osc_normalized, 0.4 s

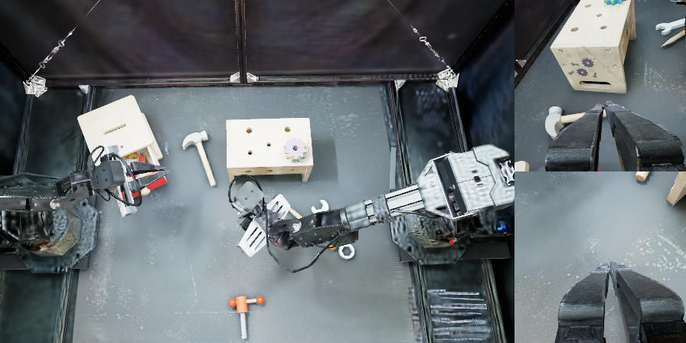R 5 6 80, 32 57 -76, 76 -63 -16, 0. L 102 179 169, 33 -88 -34, -94 -29 -17, 0. Camera -203 -20 1025, 33 -1 -94, -2 -100 1

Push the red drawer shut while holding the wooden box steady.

[0.219, 0.579, -0.061, 0.155, -0.359, -0.067, 1.00, 0.276, 0.336, -0.015, 0.151, 0.341, 0.405, 1.00]
